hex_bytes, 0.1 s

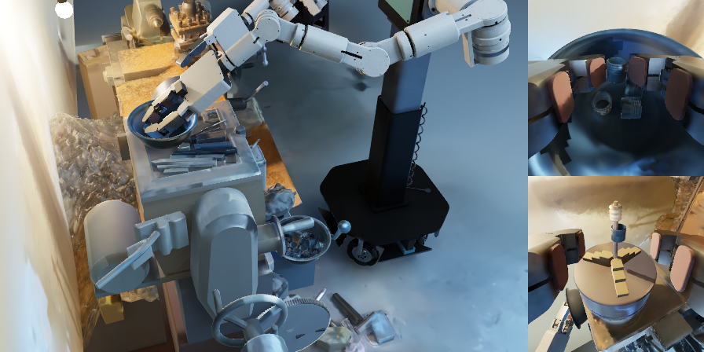R -270 1255 1923, -67 40 -62, 45 89 9, 101. L -332 1116 1433, -77 61 -20, -25 0 97, 27. Base. Head 0 35. Camera 2258, 0 67 74, 100 0 0

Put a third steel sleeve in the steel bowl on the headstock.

80080080080080080000A800800800800800800B40800800800800800
